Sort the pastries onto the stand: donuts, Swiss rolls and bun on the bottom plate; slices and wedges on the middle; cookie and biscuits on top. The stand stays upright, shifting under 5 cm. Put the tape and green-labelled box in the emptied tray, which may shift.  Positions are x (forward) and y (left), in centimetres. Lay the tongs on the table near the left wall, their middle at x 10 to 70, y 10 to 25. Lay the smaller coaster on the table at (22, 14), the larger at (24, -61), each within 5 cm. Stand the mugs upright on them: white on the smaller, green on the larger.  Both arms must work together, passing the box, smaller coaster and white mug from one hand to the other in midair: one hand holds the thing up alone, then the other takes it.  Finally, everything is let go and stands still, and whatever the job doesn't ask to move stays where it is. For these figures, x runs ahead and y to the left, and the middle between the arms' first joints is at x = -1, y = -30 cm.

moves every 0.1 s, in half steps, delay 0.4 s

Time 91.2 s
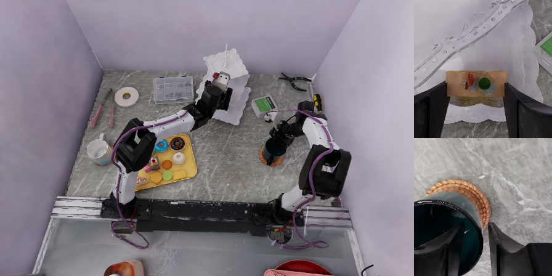C562 R577725365455586525551502586032 L518700411538530587592499460060

L490496509504494500500
L496498502
hold
L500504498
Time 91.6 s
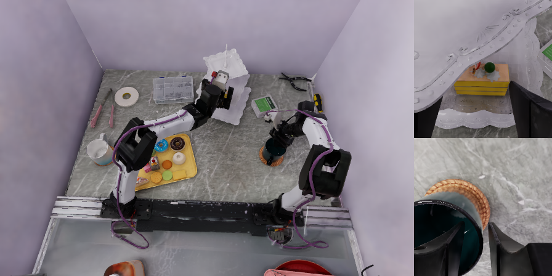C562 R577725365455586525551502586032 L516700414537527589593498462078

L500504496
L502504496
L502504496
L502504496
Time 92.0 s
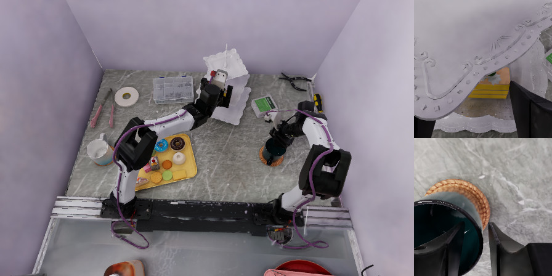C562 R577725365455586525551502586032 L516699415535526590593498464078

L502504496
L500504496
L500504498
L500504498
L500504498
L500504498
L500504498
L500504498
R500492494496500500500 L498502494
R497484486494500500500 L496498492496500502500
R497462484492500500500 L491484486
R497448480492500502500 L489468483
R498432496496508500500 L484446471
R498424506498514500500 L482422461506498496500
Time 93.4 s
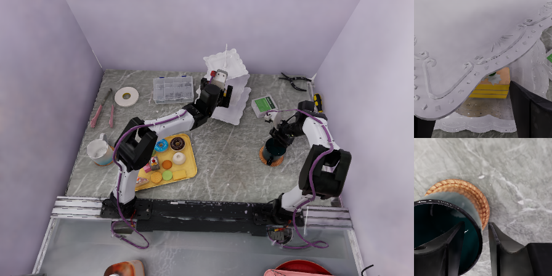C562 R577724365455586524551502586032 L516699415535526590593499464078

R492434533504528500494 L474412439508496492500
R489448553506538500494 L467416422507496490500
R486470541504532500495 L472438438505496490500
R481486557506534500491 L469466446499492490500
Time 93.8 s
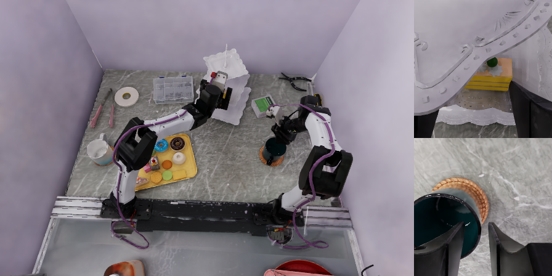C562 R577716367455586524552503585032 L514701413534531589593501464078

R480498573508536502492 L465490452493486490500
R482504577508536502494 L463506452490486493500
R477510589510538503492 L461510454485480491500
R478508595514540503492 L458508462483476489500
